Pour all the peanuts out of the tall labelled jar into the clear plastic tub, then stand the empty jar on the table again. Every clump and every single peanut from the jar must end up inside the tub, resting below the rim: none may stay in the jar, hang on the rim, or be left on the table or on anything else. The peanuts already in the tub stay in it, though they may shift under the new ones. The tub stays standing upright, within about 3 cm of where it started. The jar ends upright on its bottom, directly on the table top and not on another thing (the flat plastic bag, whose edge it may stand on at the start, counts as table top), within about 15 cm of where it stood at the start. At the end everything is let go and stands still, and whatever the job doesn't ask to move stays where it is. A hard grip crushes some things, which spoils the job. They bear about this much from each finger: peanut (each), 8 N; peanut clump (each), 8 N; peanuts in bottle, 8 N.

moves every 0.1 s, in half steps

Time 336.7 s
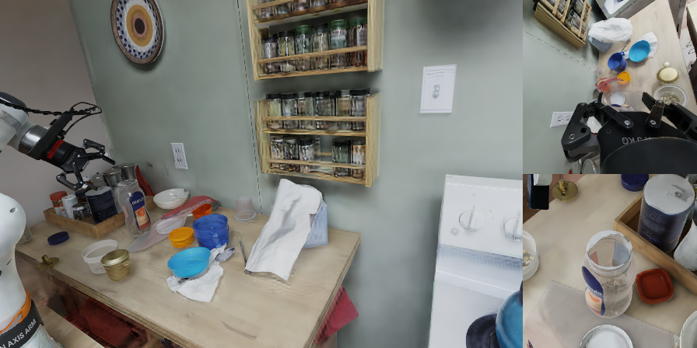C520 R379571459578562512464560428088e360466354

R467530505479458467500
R467532507479460467500
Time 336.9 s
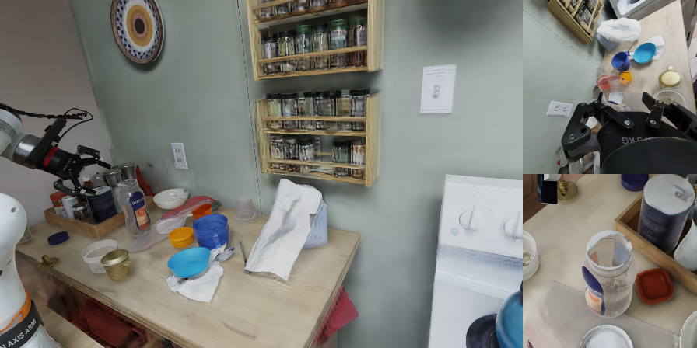C520 R377574459581556518476558422088e360466357

R469534507478460468500
R467534511478460468500
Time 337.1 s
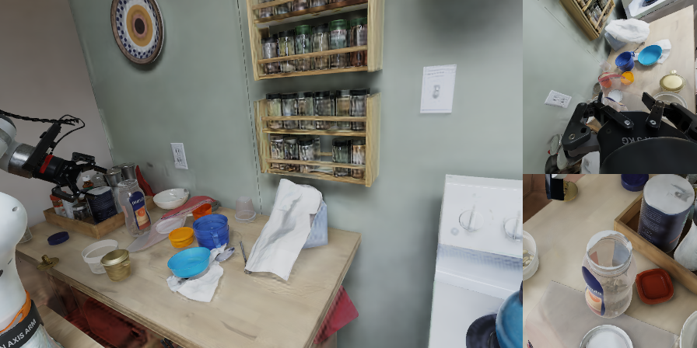C520 R374577459583552523489555417088e361466360

R469536514478458468500
R469538514479458467500
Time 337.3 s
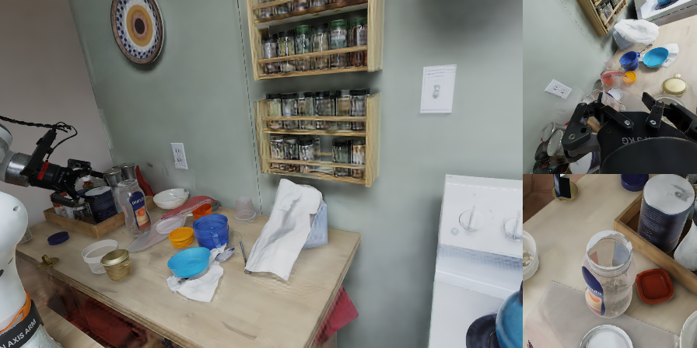C520 R372580460583547529502551414088e361467364

R471540514479458467500
R472542517479458467500
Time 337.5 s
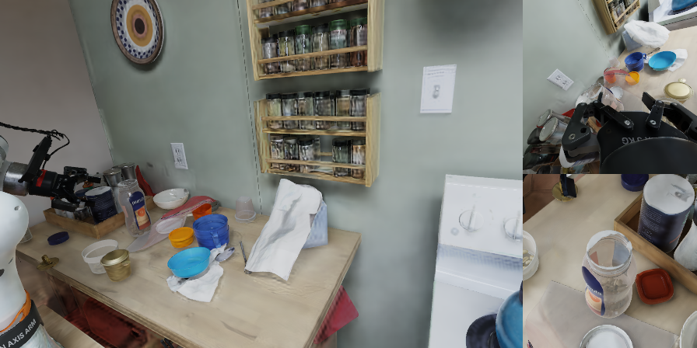C520 R370583460583542536515545412088e362467368

R473544519478460468500
R477546522478460468500
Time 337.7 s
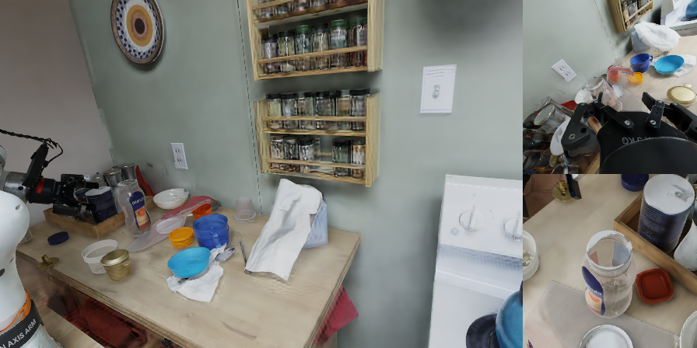C520 R368587461582538542527539412088e362469373

R481548523478460468500
R482548526478458468500
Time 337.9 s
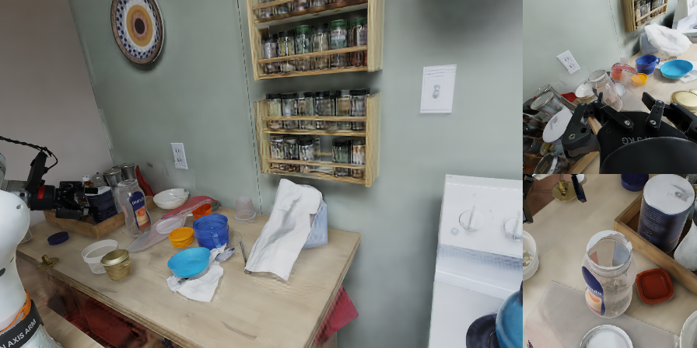C520 R367590463580535549539531413088e363470378

R488548528480458469500
R493548529480458467500
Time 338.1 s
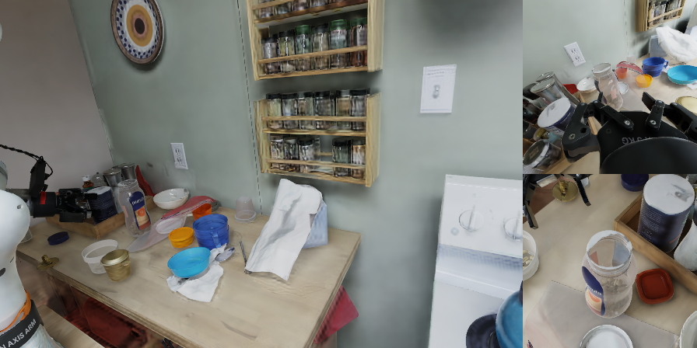C520 R366594464577532556550524417088e364472383

R498534522486470475500
R502530521488474478500
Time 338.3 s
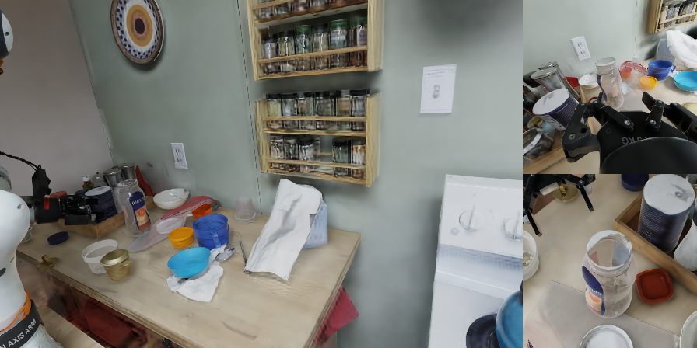C520 R366597466574530560558517420088e365473387

R503526524487474480500
R505522524489474480500
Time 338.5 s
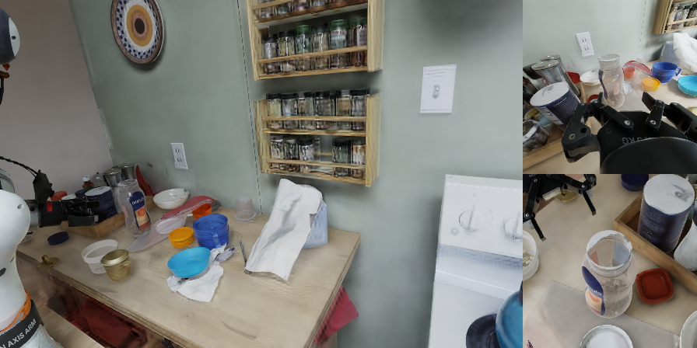C520 R366600467571529564563512424088e365475390

R505514518492480483500
R506512516494484486500
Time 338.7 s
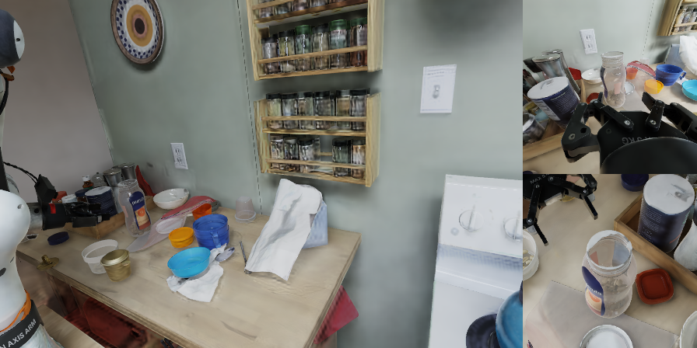C520 R367601468569529566567508426088e366475391

R504508516496484486500
R506508516496484486500
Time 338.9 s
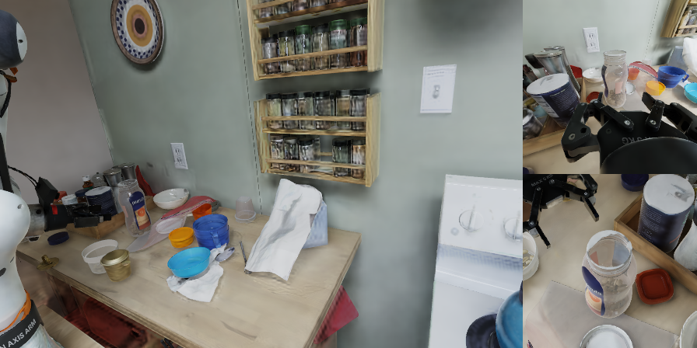C520 R367602469568528568569506428088e366476392

R508508517494484486500
R509510517494484486500
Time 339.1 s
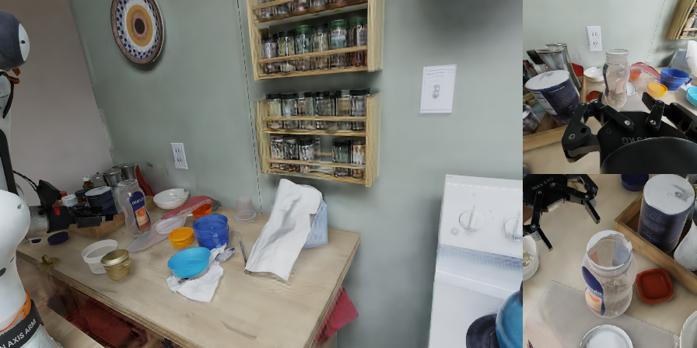C520 R367603470566528570572502431088e367476393

R508508515495484488500
R505504512498488491500
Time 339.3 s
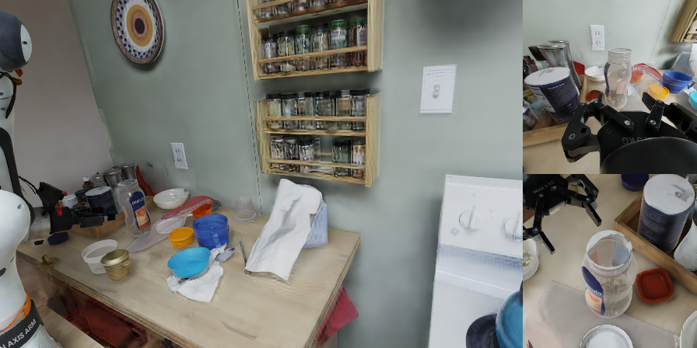C520 R368604470564527572575499433088e367477394

R504502507500492494500
R502498507499496496500
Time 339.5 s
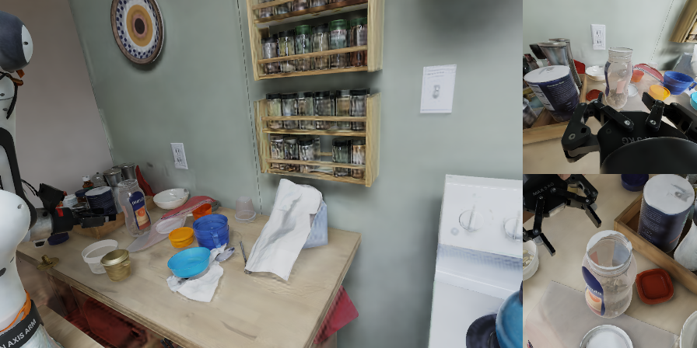C520 R368604470564527572575498434088e367477394

R502496507
R502496507
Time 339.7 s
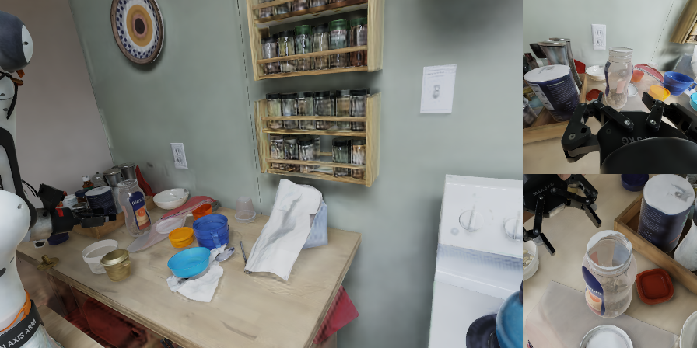C520 R368604471563527572576497435088e367477394

R502496507
R501496504
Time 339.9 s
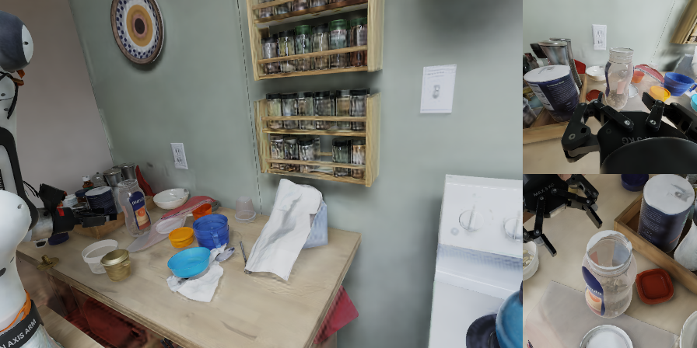C520 R368604471563527573576497435088e367477394

R499498502
hold
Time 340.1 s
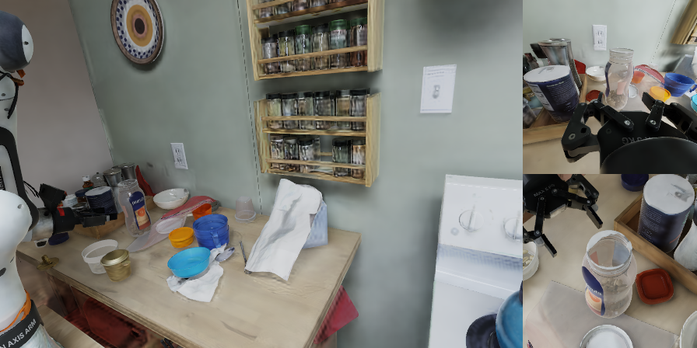C520 R369604471563526573576497435088e367477394

hold
hold
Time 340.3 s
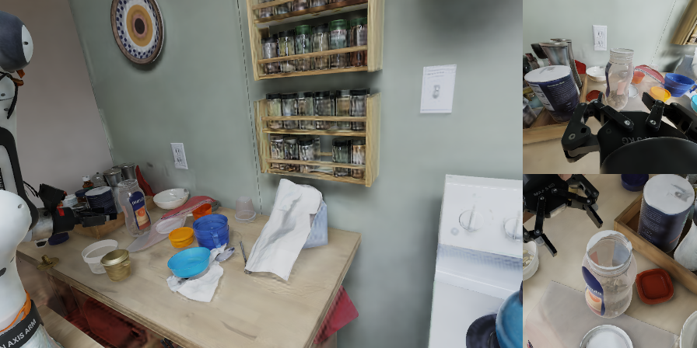C520 R368604471563526573576497435088e367477394

hold
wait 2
R518510522
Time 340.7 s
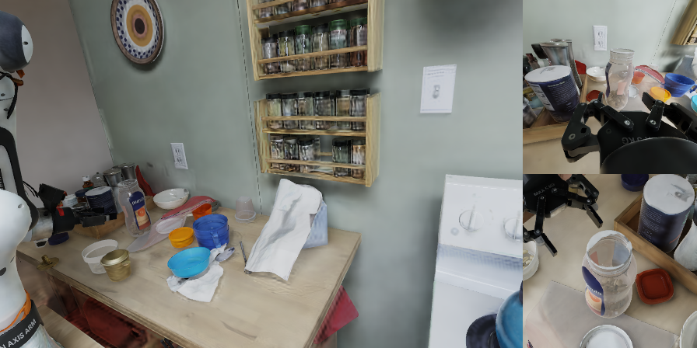C520 R368604471563526573576497436088e367477394

R535522544
R549532560499500504500
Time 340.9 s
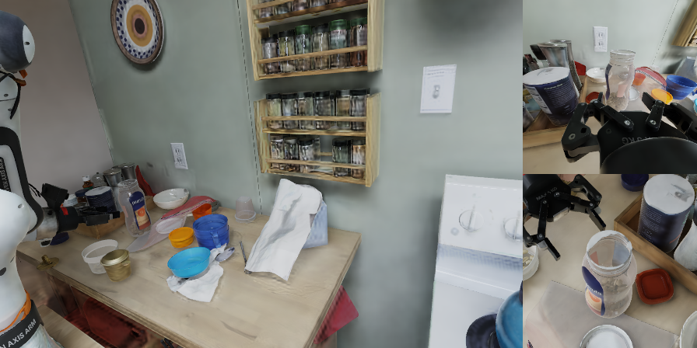C520 R371604474563524574577496436088e368478395

R540534554
R539538551498504508500
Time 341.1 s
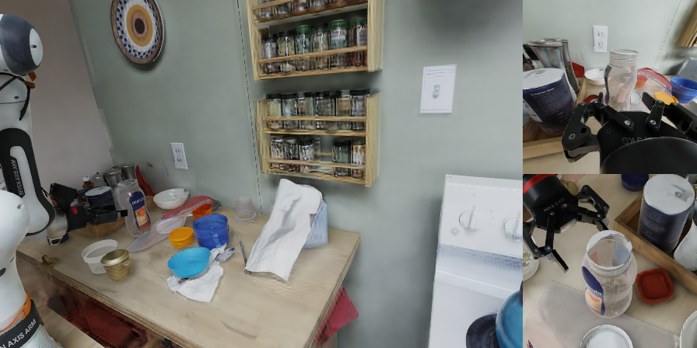C520 R374605477563524574577496436088e369479397

R532536547496502507500
R529534544496502507500
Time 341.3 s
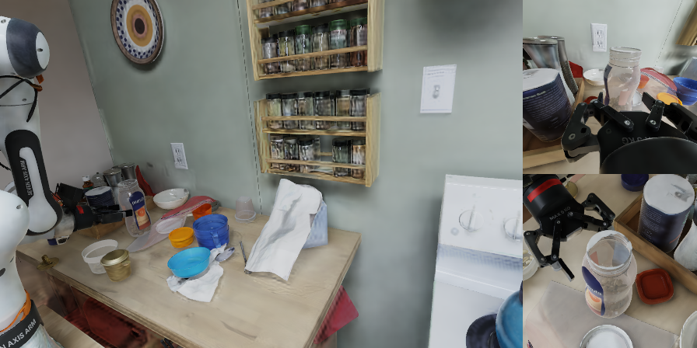C520 R377607481563524574577497436088e371481400

R528532540496502507500
R523528534496502507500
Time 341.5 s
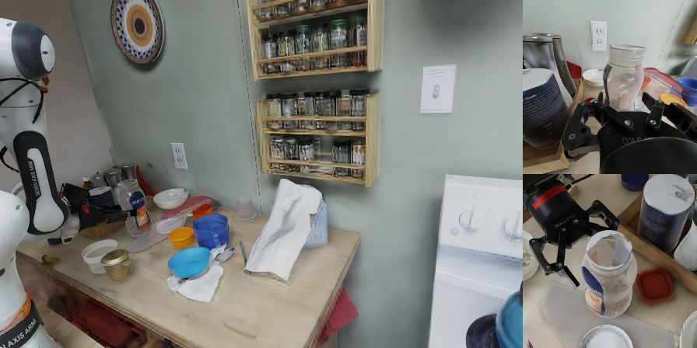C520 R379608483563524574577497436088e372482401

R515524525496502507500
R512522522496502507500
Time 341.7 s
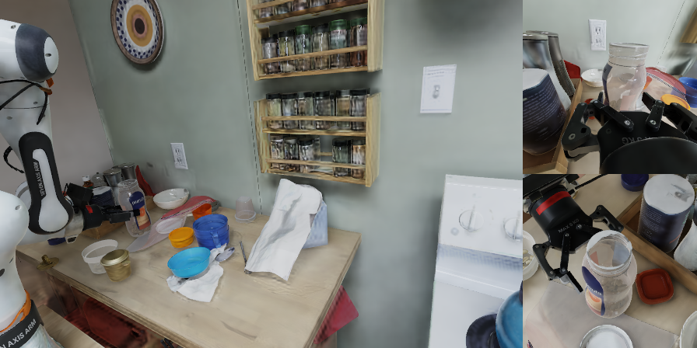C520 R381609485563524574576497436088e373483402

R510520522496500507500
R510518522496500507500
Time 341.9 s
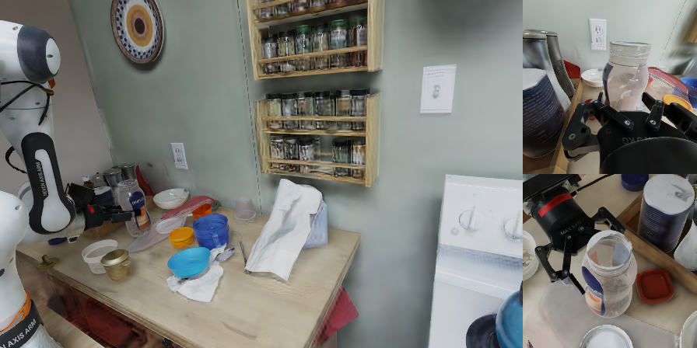C520 R381609486563524574577497436088e374483403

R514518523496500507500
R514518523494502507500
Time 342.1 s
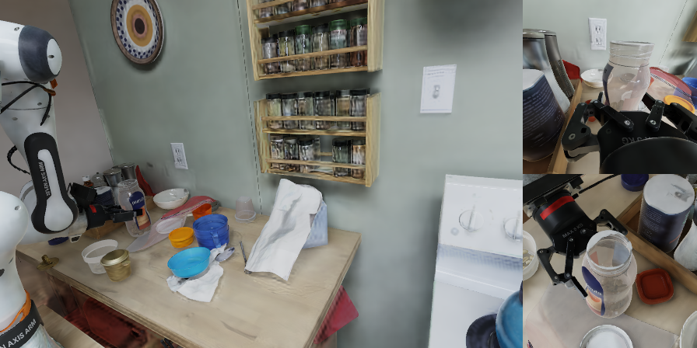C520 R382610487563524574577497436088e374483403

R513518520494502505500
R508518515494502505500
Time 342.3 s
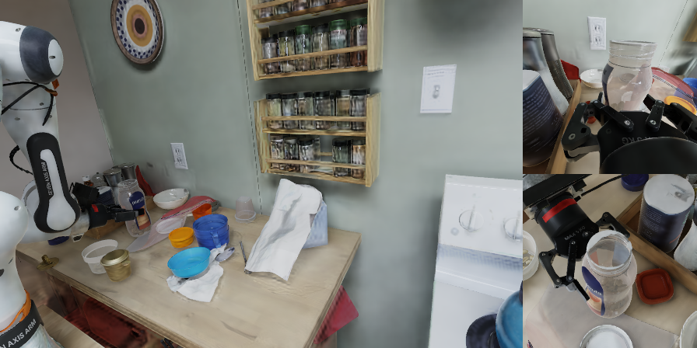C520 R383610488563524574576497435088e375484404

R503516511496500505500
R502516509496500507500
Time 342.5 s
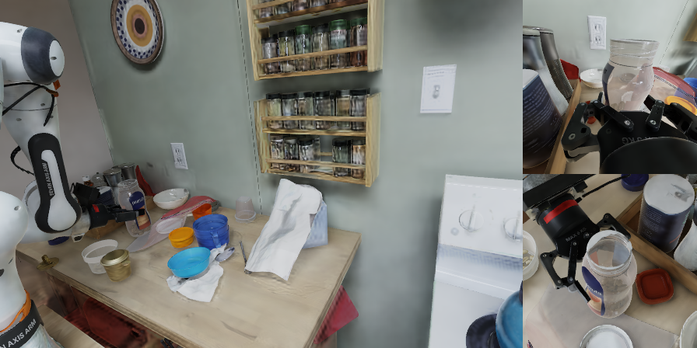C520 R383610488563524574576497436088e375484404

R502512509496500505500
R502512507496500505500
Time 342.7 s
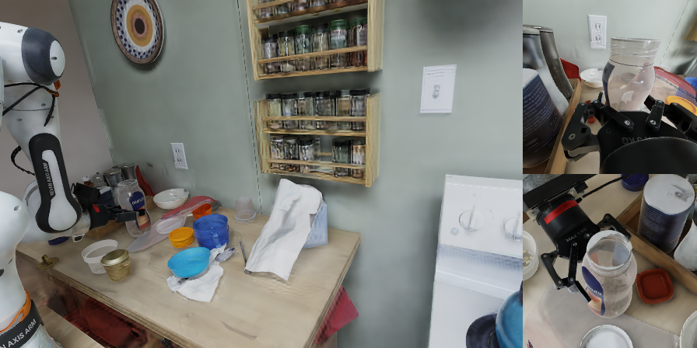C520 R383611488563525574576497436088e375484404

R502510507496500505500
R501508504
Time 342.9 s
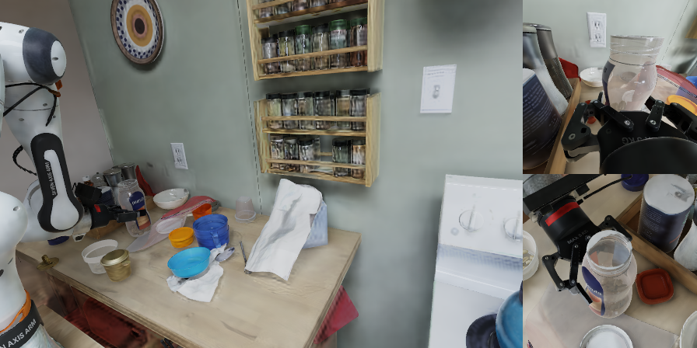C520 R384612489563526573576498436088e376484404

R499504502
hold
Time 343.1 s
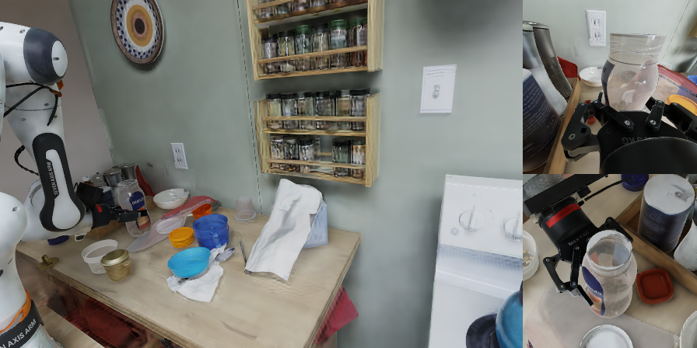C520 R384612489563527573576498435088e376484405

R494500498
R494498498
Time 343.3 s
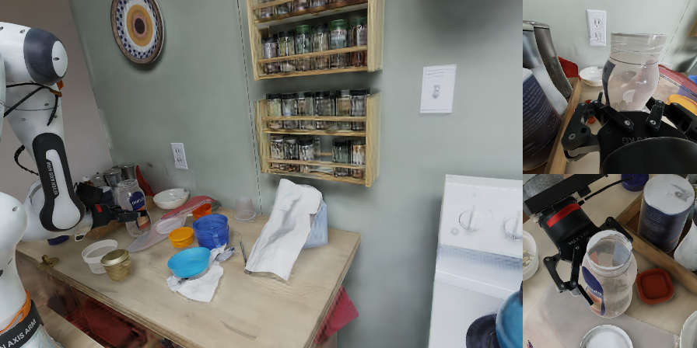C520 R383612489562527573577498436088e376484405

hold
hold
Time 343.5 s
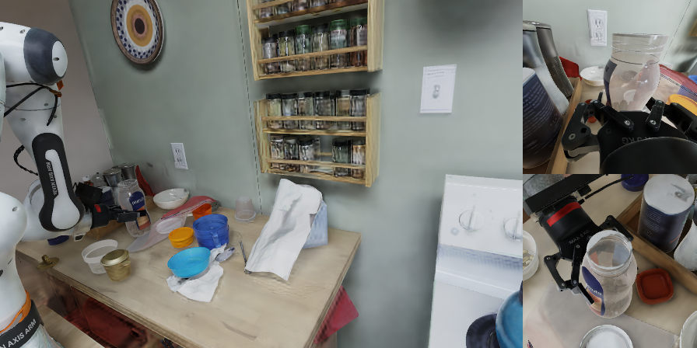C520 R383612489562527573577498436088e376484405

hold
hold
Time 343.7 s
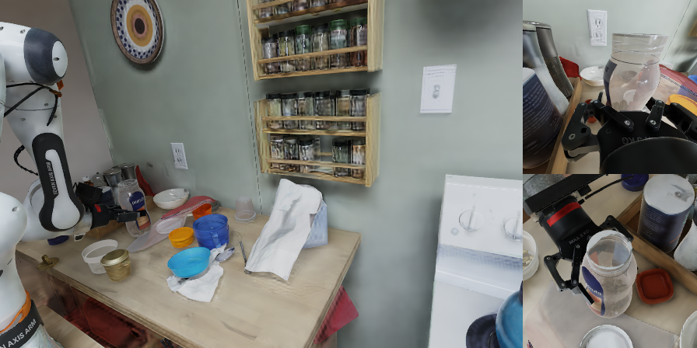C520 R383612489562527573577498436088e376484405

R502498499500502500463
R501498498500502500463
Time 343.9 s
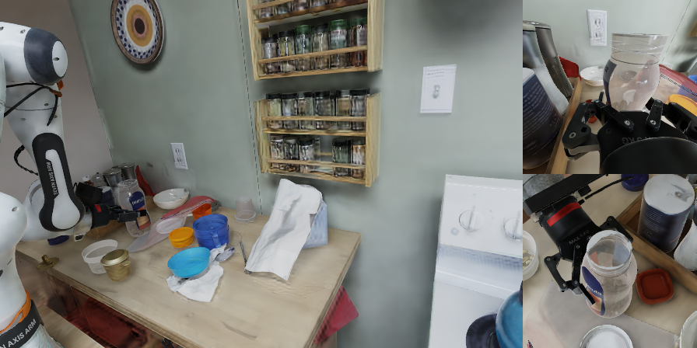C520 R383612489562527573577498436079e376484405

R501498498500502500466
R501498498500502500477
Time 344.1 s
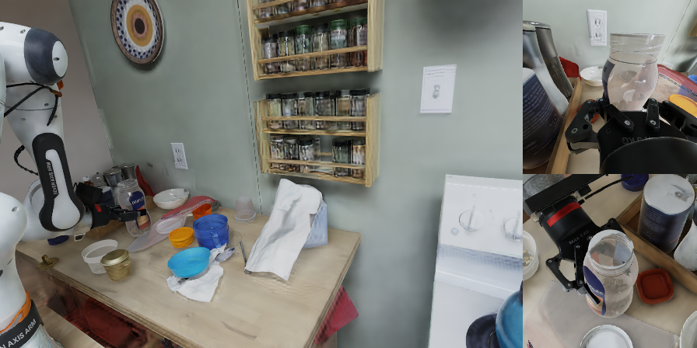C520 R383612489562527573577498436072e376484404

R501498498500502500479
R501498498500502500479
R501498498500502500479
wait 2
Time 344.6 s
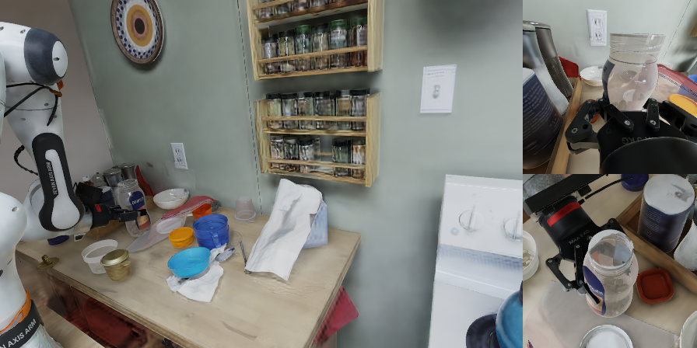C520 R383612489562528573576498436072e376484404

hold
hold
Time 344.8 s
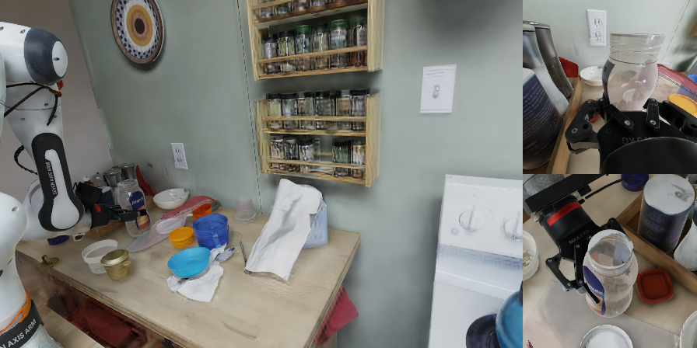C520 R383612489563528573576498435072e376484404

hold
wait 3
R495472494
